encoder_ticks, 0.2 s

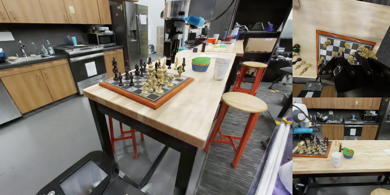R joints 24 -8 -29 -132 -2 128 -23, 504 -40 135, 2 3 -100, -33 94 2, 48. Camera 156 423 273, 65 -58 -49, -68 -74 -2
2324,1958,1718,548,2021,3505,1791,48

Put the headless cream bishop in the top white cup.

2321,1943,1728,539,1992,3487,1825,48
